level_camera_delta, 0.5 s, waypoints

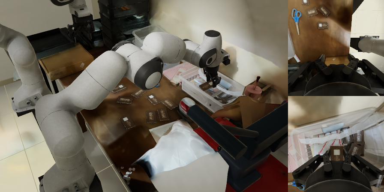R 380 764 1003, 21 97 15, 40 6 -92, 46. L -350 591 1177, -2 100 -2, -82 -3 -57, 85. Camera 886, 0 65 76, 100 0 0

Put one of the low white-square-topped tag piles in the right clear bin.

R511520508502500498460
